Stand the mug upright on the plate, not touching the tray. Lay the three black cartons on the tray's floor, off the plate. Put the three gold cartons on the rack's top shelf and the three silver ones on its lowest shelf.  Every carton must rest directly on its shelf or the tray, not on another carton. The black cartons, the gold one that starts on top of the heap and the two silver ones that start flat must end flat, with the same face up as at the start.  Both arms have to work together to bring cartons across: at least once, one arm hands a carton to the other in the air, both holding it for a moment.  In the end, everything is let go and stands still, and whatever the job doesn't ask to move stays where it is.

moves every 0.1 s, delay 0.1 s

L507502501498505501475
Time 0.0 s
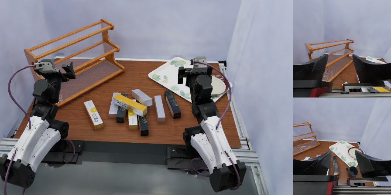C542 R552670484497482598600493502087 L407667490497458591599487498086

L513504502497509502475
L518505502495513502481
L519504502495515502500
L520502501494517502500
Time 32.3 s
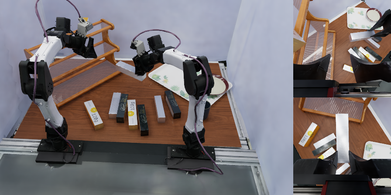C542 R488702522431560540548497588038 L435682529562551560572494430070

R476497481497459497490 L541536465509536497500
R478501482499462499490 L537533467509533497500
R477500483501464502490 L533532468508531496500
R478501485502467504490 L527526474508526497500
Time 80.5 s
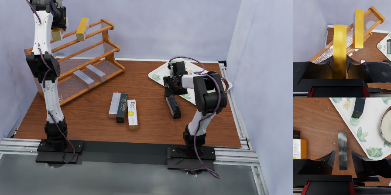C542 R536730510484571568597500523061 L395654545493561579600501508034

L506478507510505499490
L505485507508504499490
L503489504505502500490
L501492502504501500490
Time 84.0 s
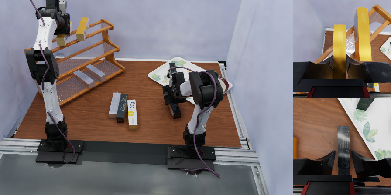C542 R536743510482570569597500525061 L395669558496559581600501505034

L506516508
L506511506
L506507504
L506507501
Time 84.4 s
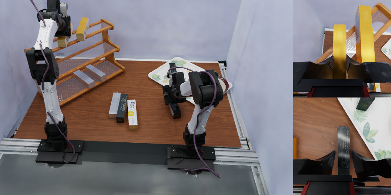C542 R536743510482570569597500525061 L395672559496558581600501505034

L506506501
L507506501
L507506501
L506506501
L505506500
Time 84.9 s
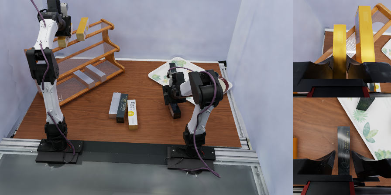C542 R536744510482570569597500525061 L395672560496558582600501505034

L504506499
L502506498
L502506498
L502505498
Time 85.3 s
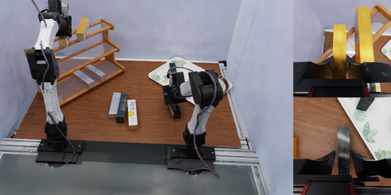C542 R536744510482570569597500525061 L396672560495557582600501505034

L502506498
L501506498
L501505498
L501505498
L501505498
L501505498
L501505498
L501505498
L501505498
L501505498
L501505498
L501504498
L501504498
R500499500500500500460 L501504498498501500529
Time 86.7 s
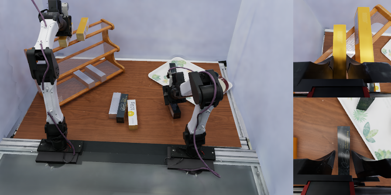C542 R536744510482571569597500525061 L396672560495557582600501505034

R500499500500500500460 L501504498498501500529
R500499500501500500460 L501504498498501500528
R500499500501500500467 L498496503
R500499500501500500467 L497492506504500501500
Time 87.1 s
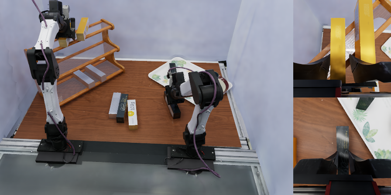C542 R536744510483571569597500525033 L397675558496561579600500505062

R500499500501500500467 L497493506503500501500
L497493506503500501500
L498493506503500501500
L499493506503500501500
L500489499502500501500
L499486491500500501500
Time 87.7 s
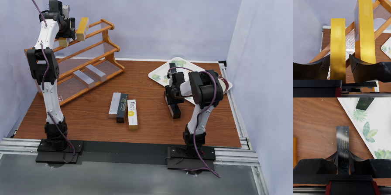C542 R536744510483571569597500525033 L397675558497561579600500505062

R498492499 L499477481
R496484499 L499470474
R492471497 L501461468501499501500
R489459498502500501490 L503455464503498501500
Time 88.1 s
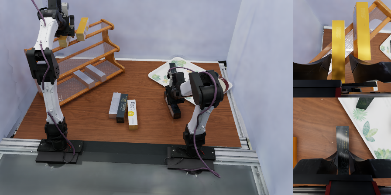C542 R536743508483571568597500525033 L397669556497561579600500505062

R489450509504500502490 L511456457504496501500
R493445520505501502490 L517458450505494501500
R506452535503504501490 L533470441505492500500
R514460544500505500490 L542482437505491499500
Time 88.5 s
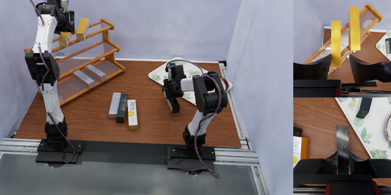C542 R533731510480569570596500527033 L402660547497559580600500504062

R526469559498506500490 L547505437502490499500
R533477568497506499490 L548518444501489499500
R535483573497505499490 L545529452502487499500
R535484576497504499490 L543534457503486499500
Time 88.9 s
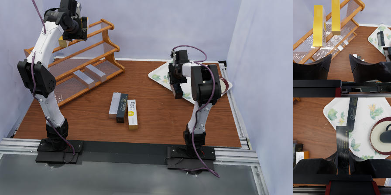C542 R541722529487570571598501518033 L423661527499560580600499502062

R532486576498504499490 L541536460505486499500
R531488575498504499490 L539533461507486498500
R527492569499504499490 L538533463509486498500
R524494565499504499490 L537534464509486498500
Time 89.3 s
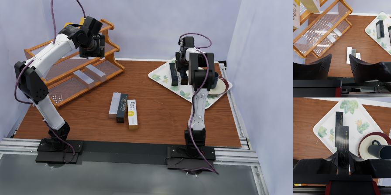C542 R552719553492571570599500511033 L442675511498563578600501502062

R520497558499503499490 L536536466510486498500
R517498553500503500490 L535537467510487498500
R515500545501503500490 L536543468510488500500
R513501539501503500490 L536548469509489501500
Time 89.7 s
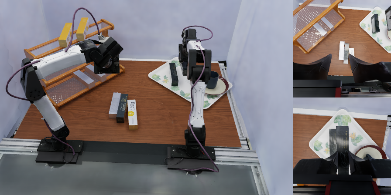C542 R558720575495571570600500507033 L462688496499559580600498503062

R511509531501503500490 L535549469510490501500
R509516527501503500490 L533549469511491501500
R506523515 L531549472511492500500
R505525509499502500490 L530549474512493500500
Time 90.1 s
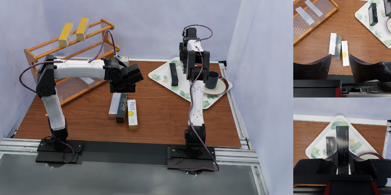C542 R559727582496572569600500506034 L479705483498558582600497505062

R505513507 L521550482511494500500
R505504508503502500490 L514549489511494500500
R505501507503502500490 L503543498511495500500
R505501507503502500490 L498538504511496501500
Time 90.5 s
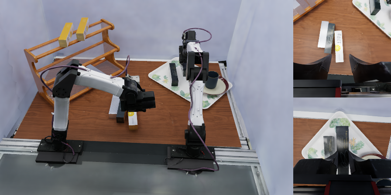C542 R559730582496573568600500506034 L487721475496556583600498506062

R505501506502502500490 L492530507510497502500
R505501506502502500490 L489524508509498503500
R504502505 L489513509509498503500
R503501504 L489504509509499503500
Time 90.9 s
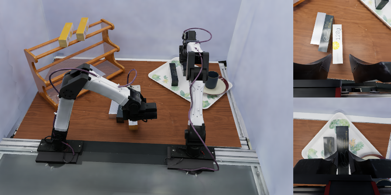C542 R560730583496572569600501505034 L488733474494555583600497509062

R502499503 L490498509509499503500
R501497502 L488496509509499504500
R500497501 L487496508508499505500
R500497501 L486496508508499505500
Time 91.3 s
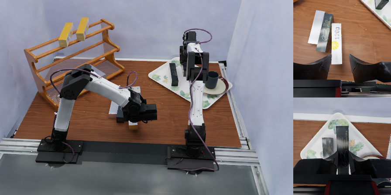C542 R560731583497572569600501504034 L488734475495554584599495509062

R500497501 L487496507507499505500
R500497500 L490496506506500505500
R499498500 L494495504504500503500
R500497500 L496496503503500502500
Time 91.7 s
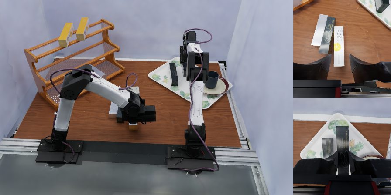C542 R560731583497572570600500504034 L486733476493549587600498509062

R500498500 L497498501
R500498500 L498499500
R500497500
R499498500
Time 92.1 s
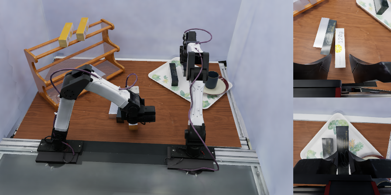C542 R560731583497572570600500504034 L485732477492547588600499509062

R500498500
R500498500
R500498500
R499498500
R500498500
R500498500
R500498500
R500498500
R500498500
R499498500
R499498500
R501506500 L500508500
R501514500501500499490 L499515501499499500500
R502521501 L500522501
R502528499 L503525501
R502525499501500499490 L504526500
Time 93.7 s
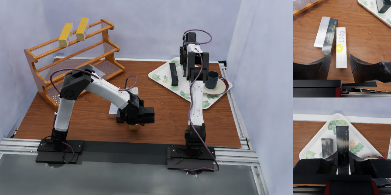C542 R560733584497571570600500504034 L484735477492547588600500510062

R502523500 L504525500
R502521500 L505521500
R502518500 L505519501
R502518500 L504518500
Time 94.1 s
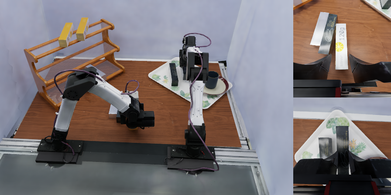C542 R561737584497570572600500504034 L484740477491547588600500510062

R502519499 L503518500
R502522498 L503518500
R502524496 L503518500
R502525495497500500490 L503515500
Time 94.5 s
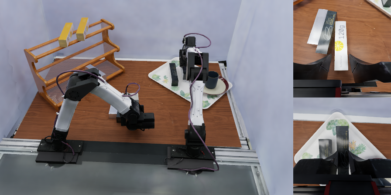C542 R561737585497568573600500504034 L484743477492547588600500510062

R502524495497500500490 L503512500
R502522495497500500490 L503510501
R501522495497500500490 L502509501
R501522495496500500490 L502508500
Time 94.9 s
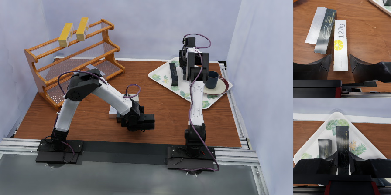C542 R561737585497568573600500504034 L484744477492547588600499510062

R501522495496500500490 L501508500
R501520495496500500490 L501508500
R501516495497500500490 L501505500
R501508497 L501503500
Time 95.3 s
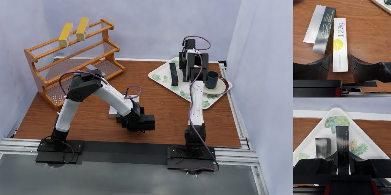C542 R561743583497570571600500504034 L485746477492548588600500510062

hold
hold
hold
hold
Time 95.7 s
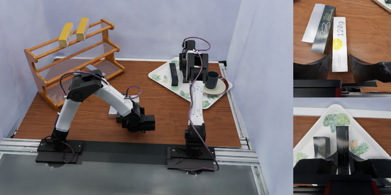C542 R561743584497570571600500504034 L485747477492548587600499510062

R500500500500500500527 L499499500500499500460
R500500500500500500527 L499499500500499500460
R500500500500500500526 L499499501500499500460
R500501498 L499499500500499501463
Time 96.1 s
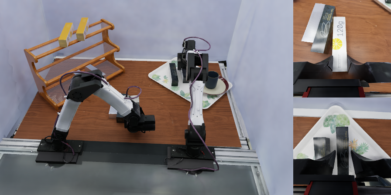C542 R561743584497569572600500504060 L485747477492548587600499510038

R499502497 L499499500500499501463
R499502497 L499499500500499500463
R499500498
hold
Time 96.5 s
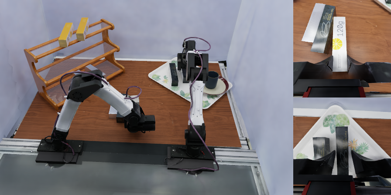C542 R561743584497570572600500504060 L485747477491548587599499510038

hold
R499494494497500500500
R499489490496500500500
R499475486495500500500 L501487503503501503490
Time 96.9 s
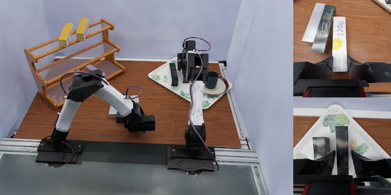C542 R561744583497571570600500504060 L485747477491548587599499511038

R499458485497500500500 L502475505506501504490
R495436484499501499500 L512460505507502503490
R492414485503502499500 L522447505508503500490
R482410479505502499500 L534431504512507496490
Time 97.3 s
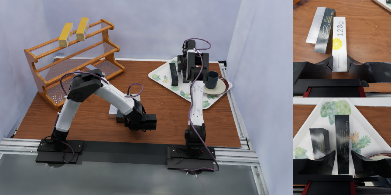C542 R561742577497577564600501503060 L486743477489548587599503511038

R471419471504503499500 L539419504515511493490
R454444455499503501500 L527411505517514495490
R440472441493504502500 L516402505518515495490
R434495432489504502500 L495395509517513494490
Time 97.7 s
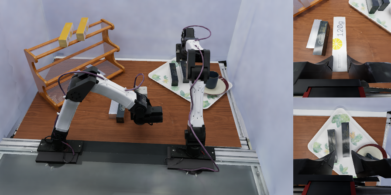C542 R554720570499574567600499502060 L494729476497545589600501503038

R436503430488506502500 L478394513516511494490
R440503432489507501500 L457405515513507497490
R443499434491508501500 L445415515511505499490
R445497435493508501500 L439425518508501500490
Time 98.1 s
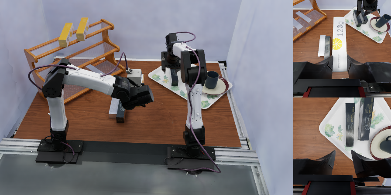C542 R533723549498582557600500503060 L489703477511539591599495490038

R445498433493508501500 L432433520506499502490
R446499433493509500500 L430439519503498502490
R447500433493509500500 L430444516501499502490
R449502433493509500500 L433445514499501500490
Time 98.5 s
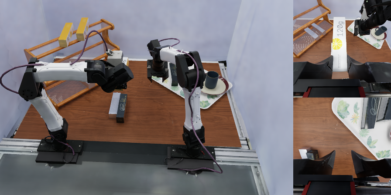C542 R513725530498586550600501502060 L469684483510537592600495492038

R451504432493509499500 L436442513498502497490
R453503433494509499500 L439440514499503495490
R453502433494509499500 L440440515500504494490
R455503435495509498500 L445444516502505495490
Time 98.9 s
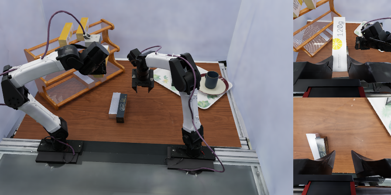C542 R492727507498590543600502501060 L445667488507541591600492496038

R458504438495508498500 L450446516504507495490
R461505447496508498500 L459449516506509497490
R463505455497508498500 L468452515508511498490
R468507465498508498500 L475453514510512499490
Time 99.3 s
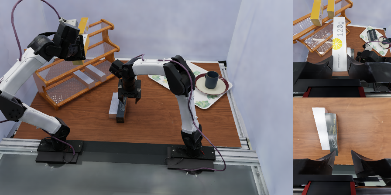C542 R477729489498592538600503500060 L424656493502544590600491502038

R472507470499507498500 L480454514512513500490
R482509478499506497500 L481454515513513501490
R490512485499505497500 L481454516514513502490
R498509492500504496500 L480456517514513503490
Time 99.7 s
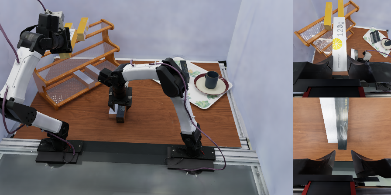C542 R469732480498593536600503498060 L412651496501546589600491503038

R501505497501503496500 L479457517514513505490
R502502498501503497500 L475458518513512506490
R503501500501502497500 L471457518512512508490
R504501500501502496500 L462457522512509509490
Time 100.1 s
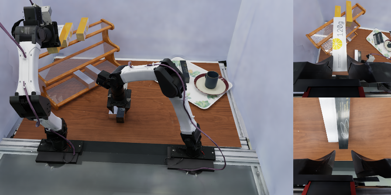C542 R469733479499593536600503496060 L400648499499548588599491506039

R504501500501502496500 L456458525512507511490
R503501500501502496500 L459466532511507512490
R502499499 L463473536511507512490
R500498499 L479484539510509511490
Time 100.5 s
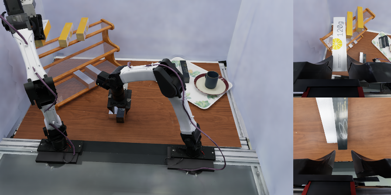C542 R469734479502593536600500494060 L382645506494551586599493511039

R500497499 L490492538510509509490
L499491534512509509490
L502491532513508508490
L502485527514507509490
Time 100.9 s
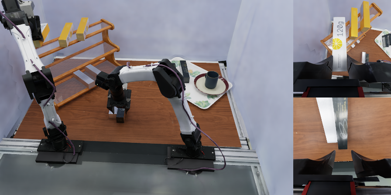C542 R469733479503593537600500494060 L379652512498556583599492508039

L500476522516506509490
L498471519517504510490
L497469517517504510490
L498471516516504509490
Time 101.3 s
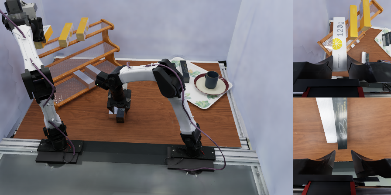C542 R469733479503593537600500494060 L380654514499556583599492507039

L499470514516504509490
L499471513515504509490
L499472512514504508490
L499475511512503507490
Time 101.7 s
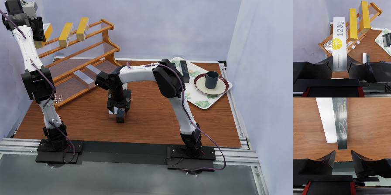C542 R469733479503593537600500494060 L380651515498552585600495505039

L498481511510502505490
L498486510507502503490
L498491508505501502490
L498495505503500501490
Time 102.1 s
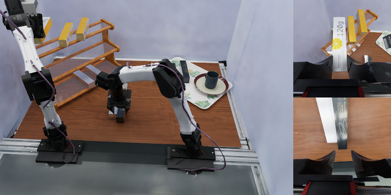C542 R469733479503593537600500494060 L380647517498546589600499503039

L498498503
hold
L499503500
L500503499
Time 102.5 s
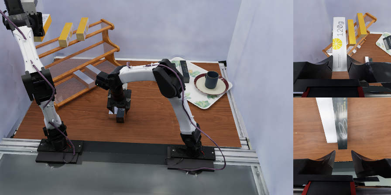C542 R469733479503593537600500494060 L379645518498543590600500503039

L500503499
L500503499
L500503499
L500503499
L500503499
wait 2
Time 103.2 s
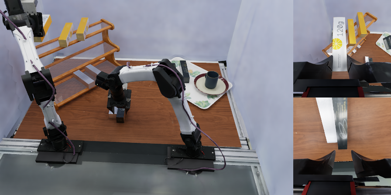C542 R469733479503593537600500494060 L379646518498544590600500503039

R499507500500498501500 L499509501
R499514499501496500500 L500517503
R499524499500496500500 L500526508
R501533498500496499500 L500526514501499501490
R501535498500497499500 L498523522503499503490
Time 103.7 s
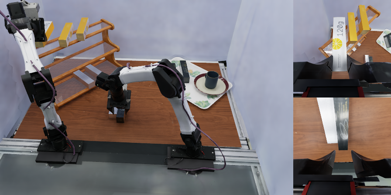C542 R469735480501593537600500495060 L380655519500548588600497502039

R500535498 L497519526503498503490
R499530498 L495509522504497503490
R500528498 L494506520504497503490
R501525498 L493507520503497503490
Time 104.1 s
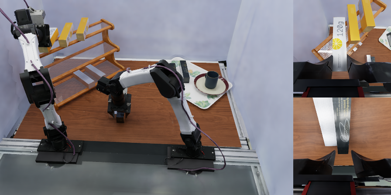C542 R469741480501593538600501496060 L381663524500550587600498500039

R502524497 L493511519501497502490
R503522497 L494514516
R504519497499498498500 L494513513
R505517496499498498500 L494511511
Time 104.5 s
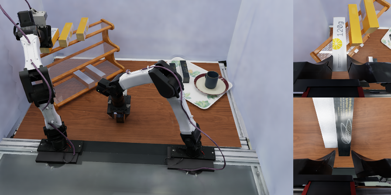C542 R468743480500592538600502496060 L381667527499550587600500501039

R505516496499498497500 L494508509
R505515496499499497500 L495503509
R504514496499499498500 L495503507
R505513496499499498500 L496505506501498501490
